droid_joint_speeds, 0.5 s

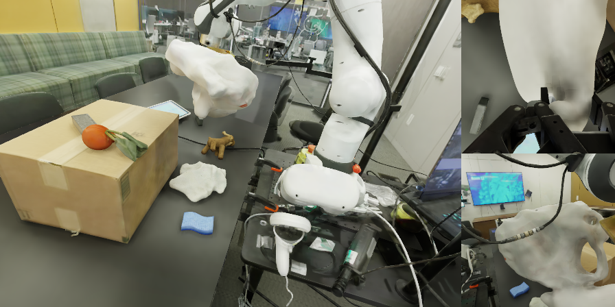R joints -24 26 -8 -99 13 132 -5, 602 -344 361, 16 3 -99, 56 82 12, 42. Camera 179 679 651, 18 -84 -52, -95 -29 14

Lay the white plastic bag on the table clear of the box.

[0.41, -0.50, 0.08, -0.52, -0.53, -0.06, 0.96, 0.93]
